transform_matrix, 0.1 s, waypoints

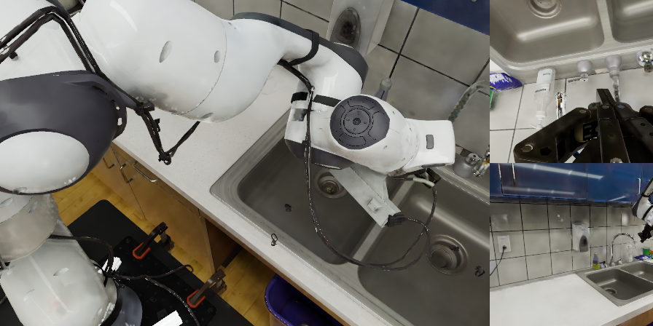R 572 -349 477, 61 -25 -76, 31 95 -6, 0. Camera 37 -351 1098, 44 36 -83, 63 -78 0
matrix: -0.732 0.312 0.606 0.572 0.199 0.948 -0.247 -0.349 -0.651 -0.060 -0.756 0.477; gripper: 0.000

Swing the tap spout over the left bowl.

matrix: -0.670 0.313 0.673 0.609 0.221 0.950 -0.221 -0.373 -0.709 0.001 -0.706 0.503
